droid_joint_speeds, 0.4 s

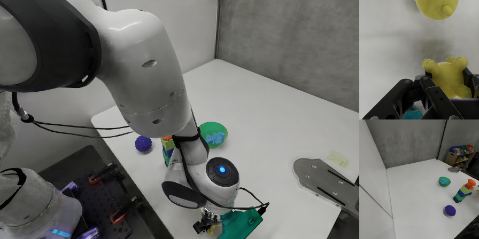R joints -30 37 -6 -134 22 170 -139, 367 -308 54, 0 0 -100, -99 11 0, 41. Camera 180 -409 733, 46 57 -68, 75 -66 -5

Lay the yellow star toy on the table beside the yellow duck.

[-0.02, 0.14, 0.04, 0.10, 0.02, 0.05, 0.00, 0.98]
